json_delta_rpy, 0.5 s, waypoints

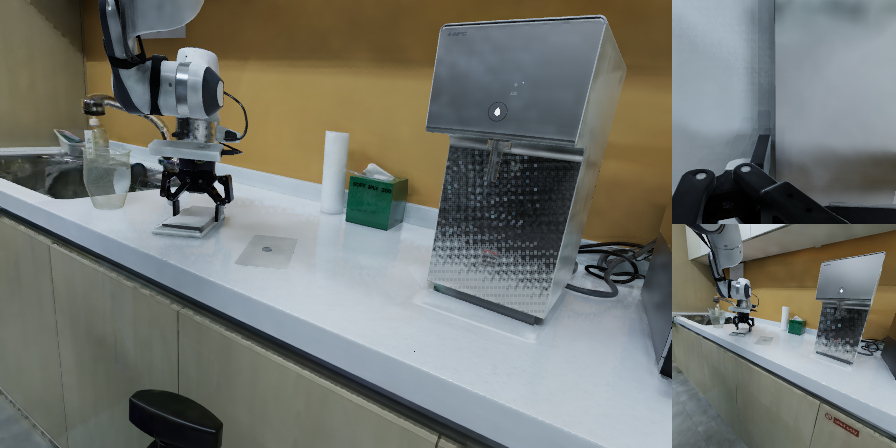R 623 213 10, 0 0 -100, -53 85 -1, 84. Camera 58 -500 268, 82 51 -27, 55 -83 9

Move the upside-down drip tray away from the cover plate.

{"arm": {"position": {"x": -17.5, "y": -14.8, "z": 78.2}, "rotation": {"roll": 0.1, "pitch": 0.0, "yaw": -0.1}}}
